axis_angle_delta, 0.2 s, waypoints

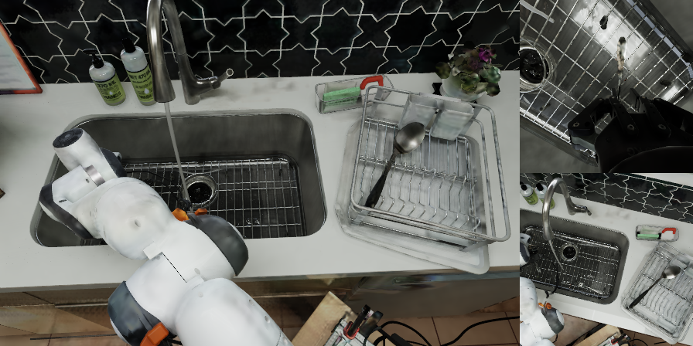R 64 744 65, -1 -11 -99, -99 11 0, 33. Camera 2 143 993, 40 36 -84, 67 -75 0

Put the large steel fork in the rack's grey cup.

position: 0.2 0.6 -1.1; rotation: 0.75 -0.10 0.65 1.3; gripper: 3.2
